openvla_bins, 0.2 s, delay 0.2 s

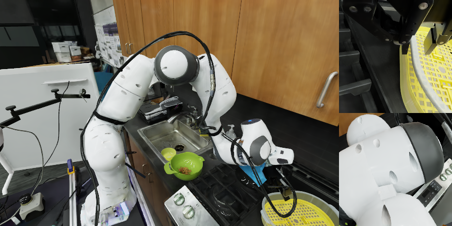R 462 331 662, 46 88 15, 4 14 -99, 29. Camera 912, -4 -89 -46

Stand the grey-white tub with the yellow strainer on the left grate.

128 128 128 128 129 128 0
